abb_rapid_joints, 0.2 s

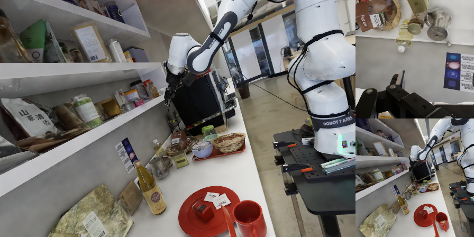R joints 18 -8 -24 -126 -30 156 17, 645 -78 455, 61 -21 -76, 7 98 -21, 88. Camera 250 782 531, 40 -89 -19, -87 -31 -37
MoveAbsJ [18.0,-8.4,-23.6,-126.4,-29.6,155.8,17.0], vmax, fine, tool0;
g_MoveTo 88.2;

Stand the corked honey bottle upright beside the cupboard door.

MoveAbsJ [14.6,-1.5,-25.3,-115.4,-31.4,157.2,25.1], vmax, fine, tool0;
